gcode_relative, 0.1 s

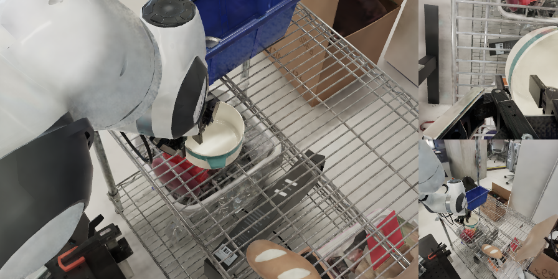R 551 223 58, 6 1 -100, 98 16 6, 36. Camera 301 -232 892, 29 45 -85, 84 -54 0

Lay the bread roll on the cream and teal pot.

G91 G1 X1.0 Y-11.9 Z9.6 A0.0 B0.2 C0.8 S76.2
